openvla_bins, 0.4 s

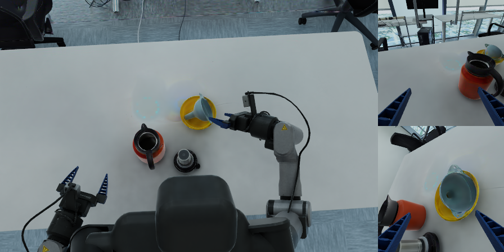R 118 -34 1291, -77 -23 59, 63 -17 76, 101. L -332 163 1143, 25 -80 54, 97 23 -10, 101. Camera 1363, 0 -31 -95

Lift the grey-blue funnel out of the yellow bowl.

106 115 142 97 114 125 255 128 128 128 128 128 128 255
